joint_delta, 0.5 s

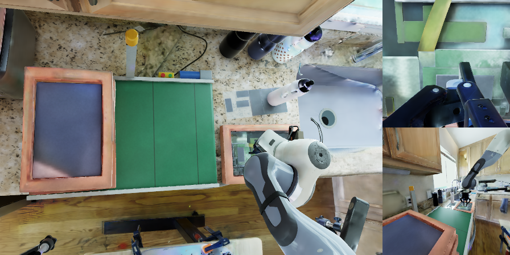R joints -41 10 12 -134 -1 143 -118, 454 -252 67, 1 0 -100, -100 1 -1, 26. Camera 452 199 934, 13 -25 -96, -4 -97 24

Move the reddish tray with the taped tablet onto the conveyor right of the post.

R450450464454517490399528
